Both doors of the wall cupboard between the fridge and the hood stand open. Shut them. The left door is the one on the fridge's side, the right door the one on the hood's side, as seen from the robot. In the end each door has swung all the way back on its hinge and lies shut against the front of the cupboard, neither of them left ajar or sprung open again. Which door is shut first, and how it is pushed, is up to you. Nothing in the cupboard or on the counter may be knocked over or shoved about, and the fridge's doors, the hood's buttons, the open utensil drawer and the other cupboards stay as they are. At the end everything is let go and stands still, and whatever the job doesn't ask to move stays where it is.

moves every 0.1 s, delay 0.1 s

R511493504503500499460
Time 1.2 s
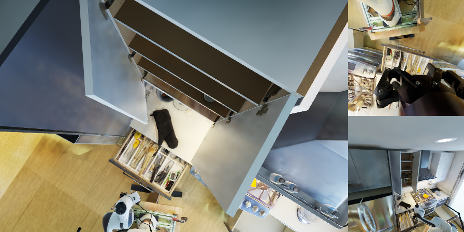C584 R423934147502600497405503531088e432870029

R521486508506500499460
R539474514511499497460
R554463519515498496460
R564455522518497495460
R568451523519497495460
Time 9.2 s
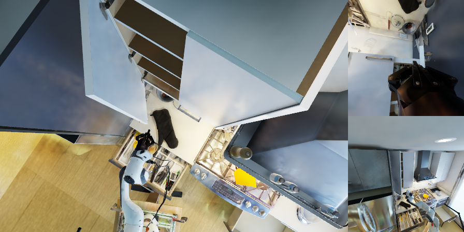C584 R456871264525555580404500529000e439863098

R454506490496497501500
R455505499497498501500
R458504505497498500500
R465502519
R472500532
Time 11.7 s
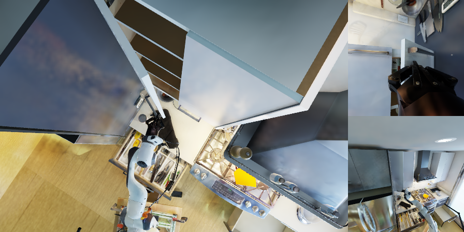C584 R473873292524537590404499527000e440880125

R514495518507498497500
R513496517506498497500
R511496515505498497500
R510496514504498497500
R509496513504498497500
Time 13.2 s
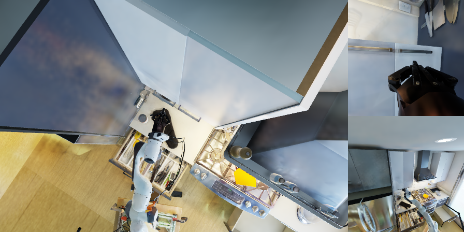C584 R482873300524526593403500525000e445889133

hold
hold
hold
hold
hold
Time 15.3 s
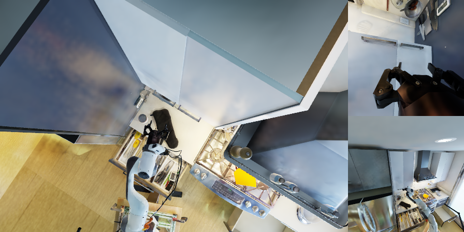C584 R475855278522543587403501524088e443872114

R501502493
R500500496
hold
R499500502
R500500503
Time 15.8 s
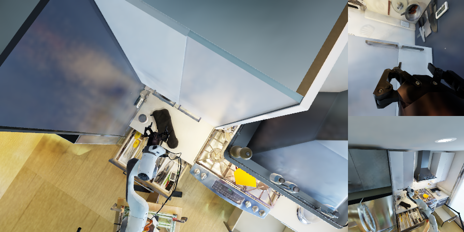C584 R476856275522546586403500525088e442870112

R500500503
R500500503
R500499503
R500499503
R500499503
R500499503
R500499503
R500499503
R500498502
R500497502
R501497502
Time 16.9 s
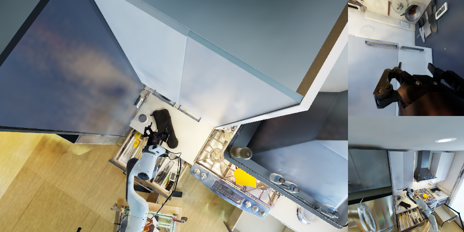C584 R476856275522546586403500525088e442870112

R501498502
hold
hold
R502500500
hold
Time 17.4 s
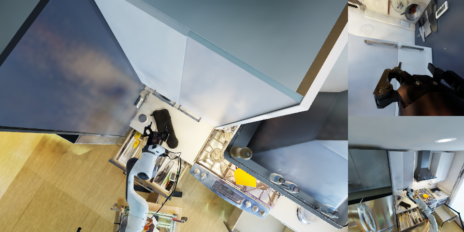C584 R475856276522546586403500525088e442871113

hold
hold
hold
hold
hold
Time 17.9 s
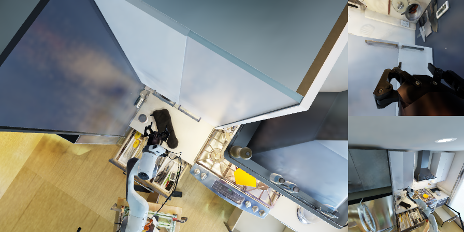C584 R476856276522546586403500525088e442871113

hold
hold
hold
hold
hold
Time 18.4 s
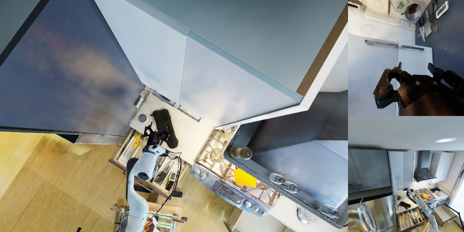C584 R476856276522546586403500525088e442871113

hold
hold
hold
hold
hold
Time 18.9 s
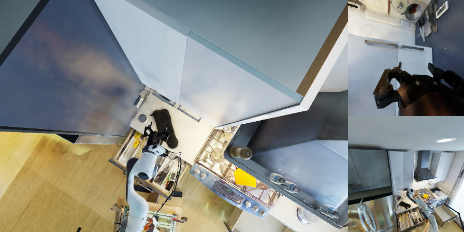C584 R476856276522546586403500525088e442871113

done
